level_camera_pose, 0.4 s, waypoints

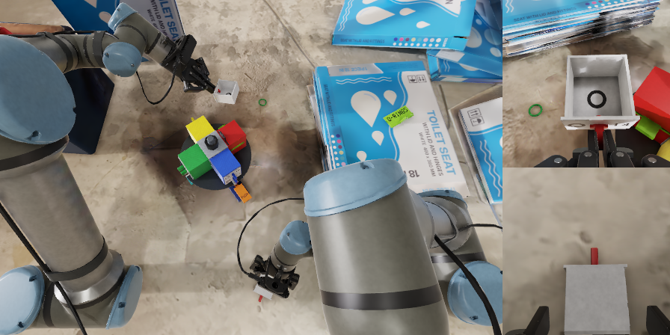R 67 896 -80, -19 89 -42, -91 0 42, 84. L -124 711 526, 68 71 -18, -26 0 -97, 8. Camera 945, 1 94 33, 100 -1 0
R517724230481589458409500542084 L469678382568571482474500403008

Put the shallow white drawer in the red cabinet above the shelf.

R515731227481589458409500542084 L469678382568571482474500403000
